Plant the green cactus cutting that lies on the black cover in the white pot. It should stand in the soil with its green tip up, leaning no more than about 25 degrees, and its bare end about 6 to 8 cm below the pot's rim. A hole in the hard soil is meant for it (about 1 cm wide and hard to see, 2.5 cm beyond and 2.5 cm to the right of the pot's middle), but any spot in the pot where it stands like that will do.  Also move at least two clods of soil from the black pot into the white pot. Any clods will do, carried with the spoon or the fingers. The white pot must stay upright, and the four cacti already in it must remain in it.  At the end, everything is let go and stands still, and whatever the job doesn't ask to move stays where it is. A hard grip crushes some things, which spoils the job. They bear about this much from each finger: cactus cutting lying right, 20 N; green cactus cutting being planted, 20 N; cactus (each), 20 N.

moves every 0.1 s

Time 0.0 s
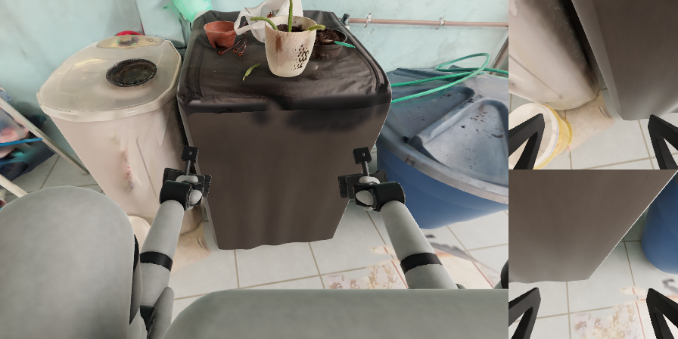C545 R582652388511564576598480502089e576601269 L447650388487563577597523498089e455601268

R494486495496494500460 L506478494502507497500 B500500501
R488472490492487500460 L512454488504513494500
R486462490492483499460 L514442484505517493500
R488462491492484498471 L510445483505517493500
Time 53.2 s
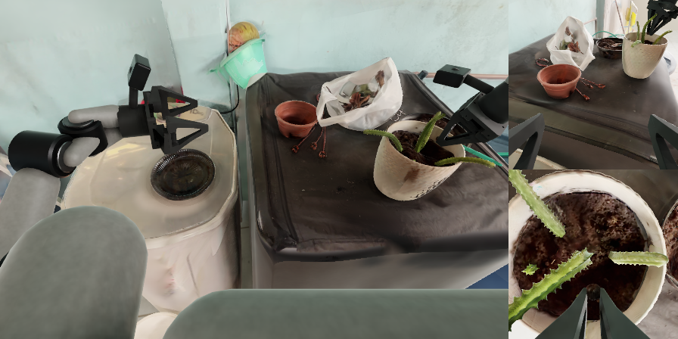C546 R594582349475593528574500567010e608502257 L474569356592514536536500407089e425588252

R496511496
R496510496
R497509496
R496509496
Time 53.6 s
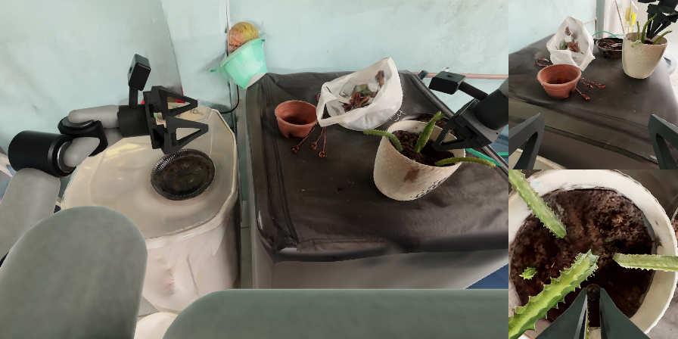C546 R593585349475593528574500567010e609502257 L474569356592514536536500407089e425588252

R495509496
R497507497
R498505497
R498503498
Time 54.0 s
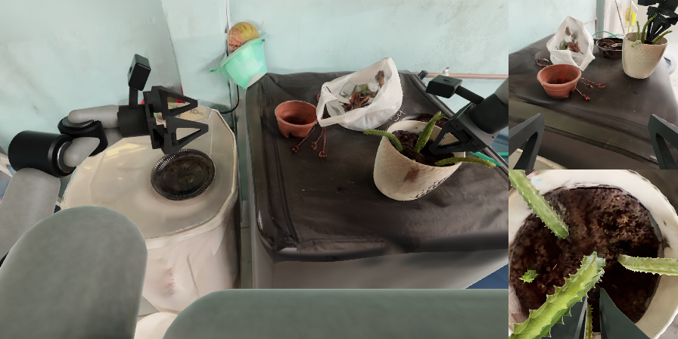C546 R593587349475593528574500567010e609503257 L474569356592514536536500407089e425588252

R498503498
R499503498
R499502498
R499502498
hold
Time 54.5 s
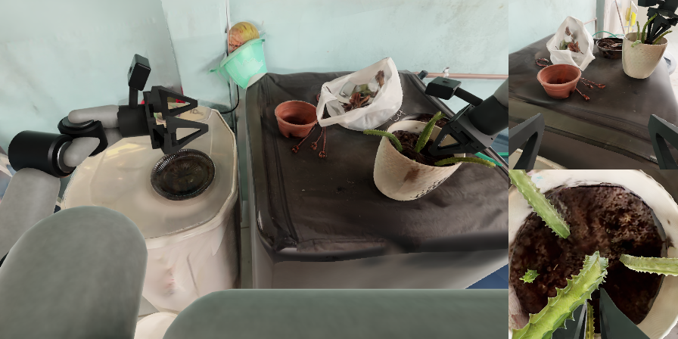C546 R592587348475593528575500567010e609503257 L474569356592514536536500407089e425588252

hold
hold
hold
hold
R500499500500500500514
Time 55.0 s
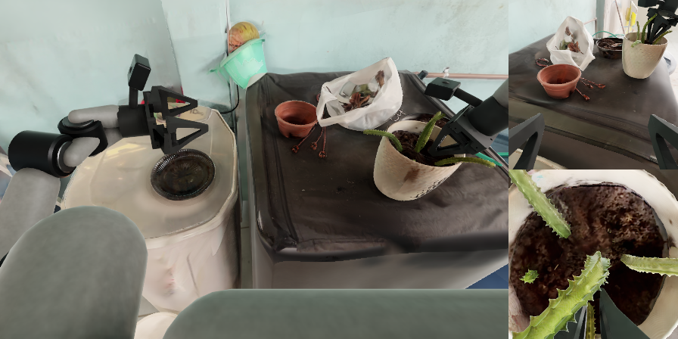C546 R592587348475593528575500567012e609503257 L474569356592514536536500407089e425588252

R500499500500500500510
R500499500500500500506
hold
hold
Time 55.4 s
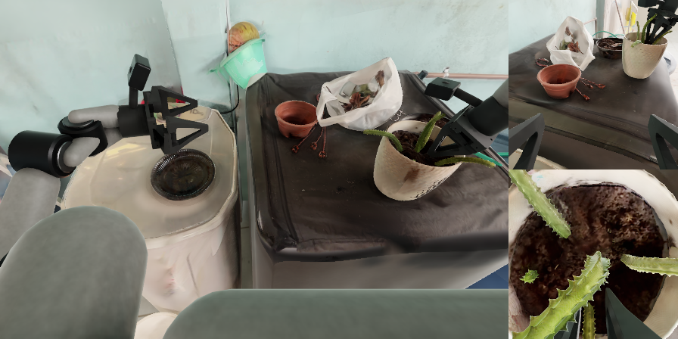C546 R592588348475593528575500567020e609503257 L474569356592514536536500407089e425588252

hold
R509480502
R518461504
R525460517
R528470528502502499500
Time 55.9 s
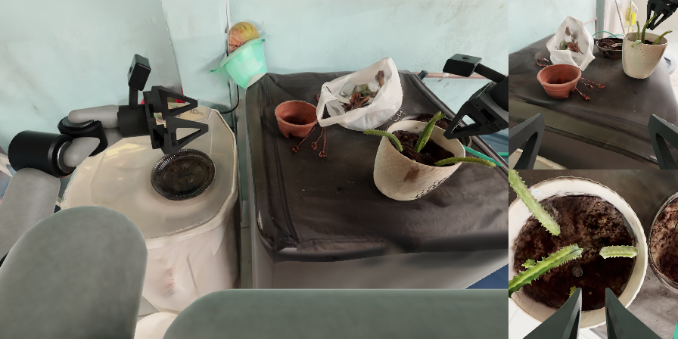C546 R599576352475592528575500567020e608501257 L474569356592514536536500407089e425588252

R522486524
R514495525499500501500
R516496529501501501500
R518496530
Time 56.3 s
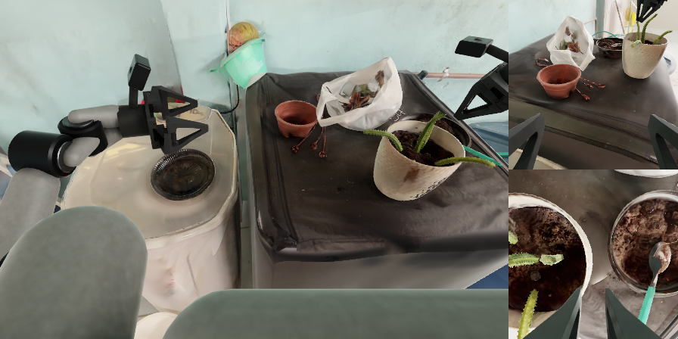C546 R607574363475592529576500565020e606503265 L474569356592514536536500407089e425588252

R517499528502503502500
R516500531503505504500
R516500529503505504500
R516507528504506504506
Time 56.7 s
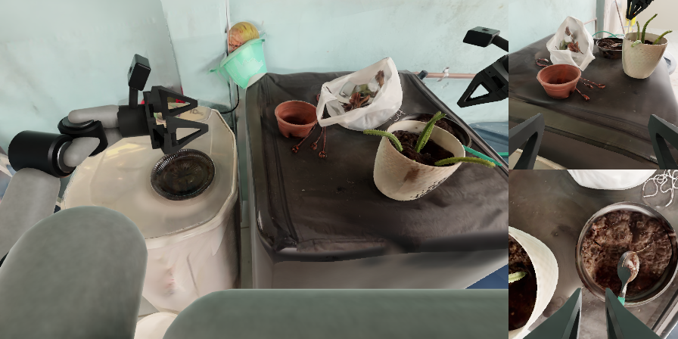C546 R615574374474590536581500559020e605508274 L474569356592514536536500407089e425588252

R515511530505507504506e499520522
R514513527504507504500
R508525519502505502500
R504532514501504501500
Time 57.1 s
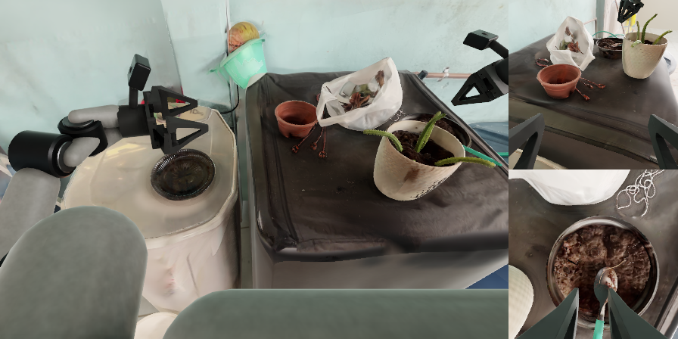C546 R619581384474586543585500552024e604515282 L474569356592514536536500407089e425588252

R500531512
R498518509
R499513506
R500512505
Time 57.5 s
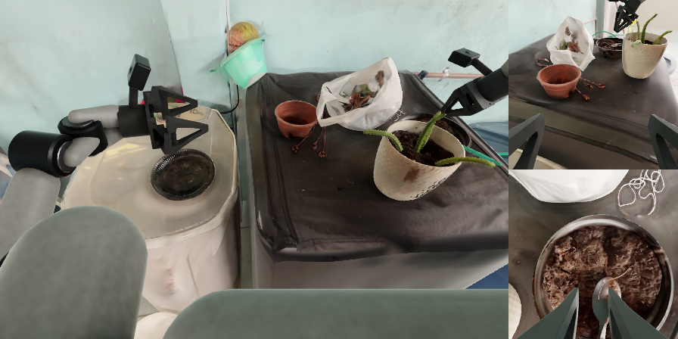C546 R618590387473586543586501552024e602520286 L474569356592514536536500407089e425588252

R500512505
R499513503
R500509503
R500505503
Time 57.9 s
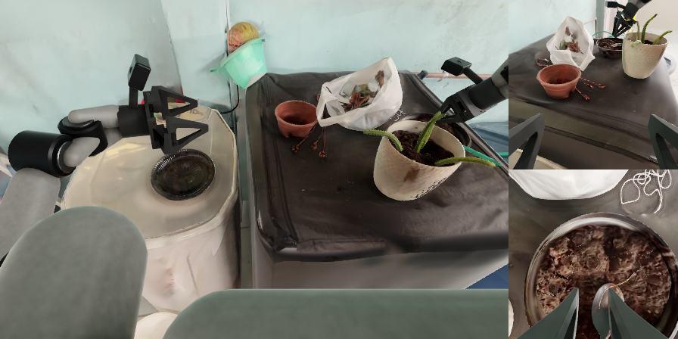C546 R618595387473586543586501552024e602523288 L474569356592514536536500407089e425588252

R501504503
R501505503
R500506503
R500504502
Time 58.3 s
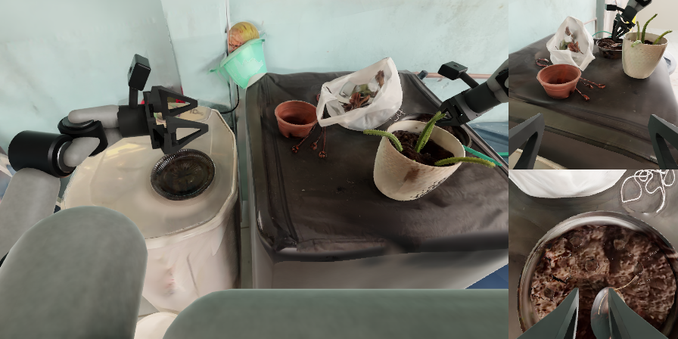C546 R617598388473586543586501552024e601524289 L474569356592514536536500407089e425588252

R501501502
R502498502
R502497501
R501497501
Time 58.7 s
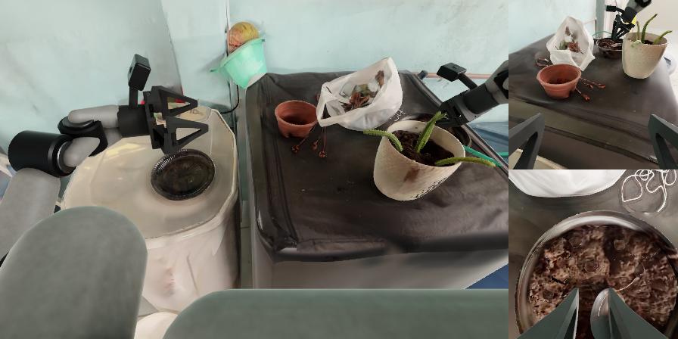C546 R618598388473586543586501552024e601525289 L474569356592514536536500407089e425588252

R502498501
R502498501
R501498500
hold
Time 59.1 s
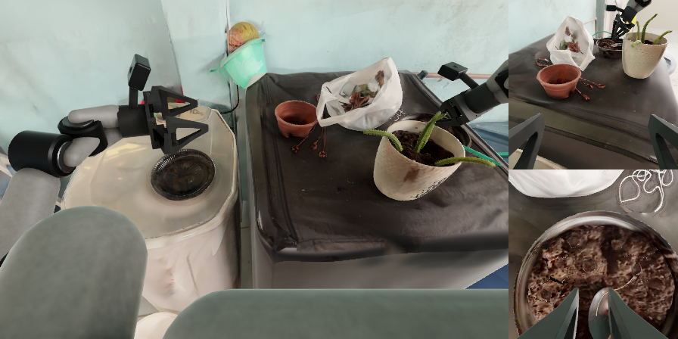C546 R618598388473586543586501551024e601525289 L474569356592514536536500407089e425588252

hold
R496505503
R493510505
R490513507
R492510505
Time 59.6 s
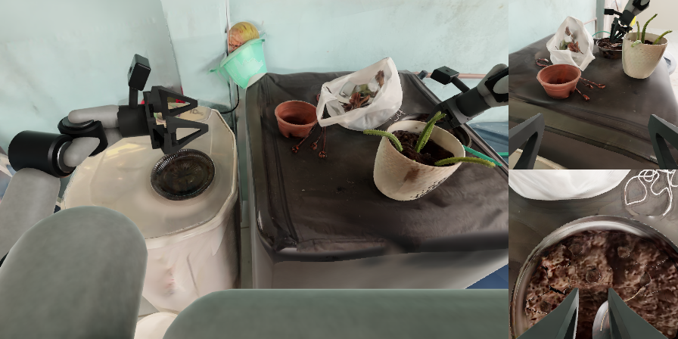C546 R615601390473586543586501551024e600527291 L474569356592514536536500407089e425588252

R496506504
R499505504
R499505504
R496507503
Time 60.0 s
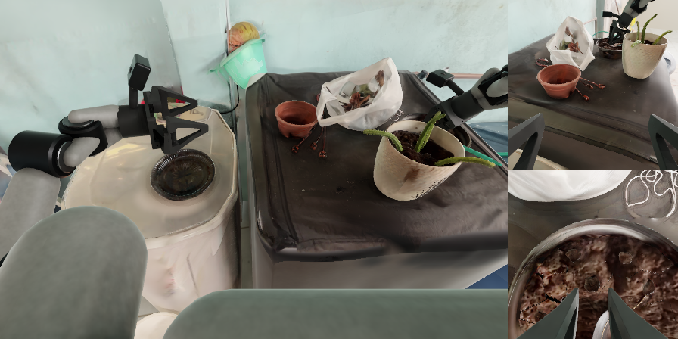C546 R615604391473586543586501551024e599528293 L474569356592514536536500407089e425588252

R496506504
R497506504
R498504503
R498502501500500501482
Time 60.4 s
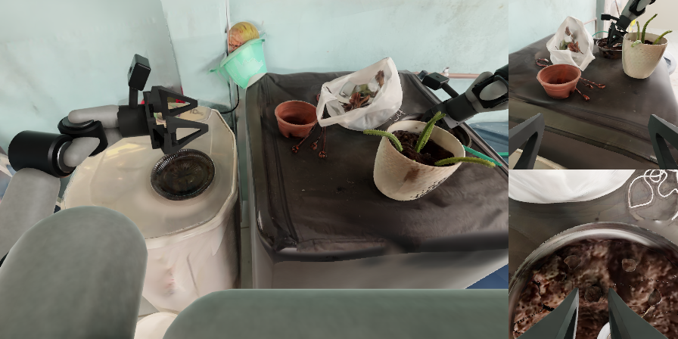C546 R614606392473586543586501551020e597530294 L474569356592514536536500407089e425588252

R499499500500500501482
R499498500501500500491
hold
hold
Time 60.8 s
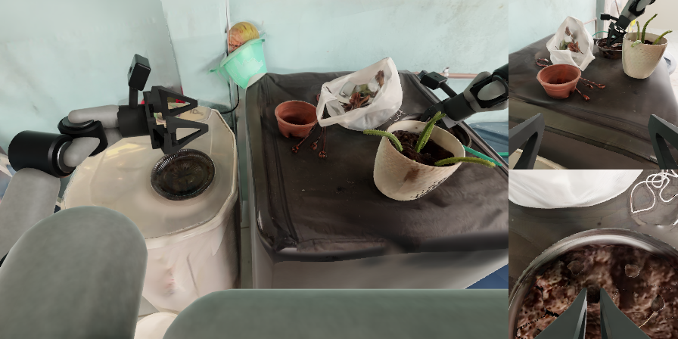C546 R613606393473586544586501551011e597530294 L474569356592514536536500407089e425588252

R503500498
R502500499499500500504
hold
hold
